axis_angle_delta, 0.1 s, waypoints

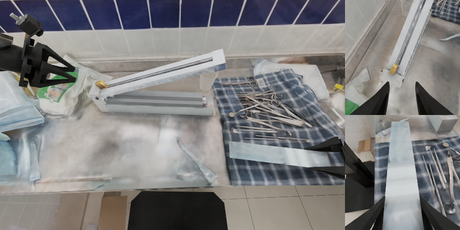R 337 -358 73, 13 79 -60, 99 -15 1, 49. L 517 301 213, 27 -68 -68, -93 -37 0, 39. Base. Camera 220 24 503, 51 1 -86, 1 -100 -1

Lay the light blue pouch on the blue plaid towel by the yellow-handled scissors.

right position: -0.4 -0.9 -2.1; rotation: -0.37 -0.30 0.88 0.3; gripper: 4.4
left position: 0.1 0.0 -0.1; rotation: 0.53 -0.84 0.15 0.7; gripper: 4.0
base: 0.0 0.0 0.0
